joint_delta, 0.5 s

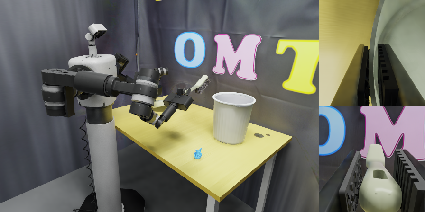R joints -4 76 -28 -100 -67 60 146, 546 -17 312, 48 78 41, 84 -54 4, 22. L joints 37 65 -43 -114 116 -141 -29, 293 408 81, -10 28 -95, 62 77 16, 6. Camera 504 -1153 627, -10 93 -34, 99 10 0

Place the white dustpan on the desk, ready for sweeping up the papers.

R359658642690491262408478 L500500500500500500500494
